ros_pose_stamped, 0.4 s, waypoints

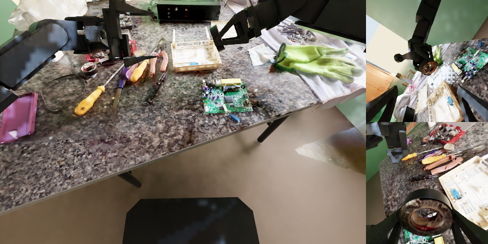R 626 -74 129, -7 86 -50, 86 -20 -47, 64. L 589 99 165, -2 -100 0, -56 1 -83, 85. Base. Camera 220 27 392, 51 0 -86, -2 -100 -1
right_pose: {position: {x: 0.6256, y: -0.0735, z: 0.1291}, orientation: {x: -0.742, y: -0.445, z: -0.223, w: 0.448}}
right_gripper: {position: 0.0641}
left_pose: {position: {x: 0.5886, y: 0.0990, z: 0.1648}, orientation: {x: 0.201, y: -0.676, z: 0.675, w: 0.217}}
left_gripper: {position: 0.0852}
base: {forward: 0.0000, left: 0.0000, turn_left: 0.000}

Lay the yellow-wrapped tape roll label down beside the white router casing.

right_pose: {position: {x: 0.6700, y: -0.1089, z: 0.1001}, orientation: {x: -0.800, y: -0.537, z: -0.118, w: 0.239}}
right_gripper: {position: 0.0236}
left_pose: {position: {x: 0.5893, y: 0.1068, z: 0.1652}, orientation: {x: 0.202, y: -0.675, z: 0.676, w: 0.217}}
left_gripper: {position: 0.0857}
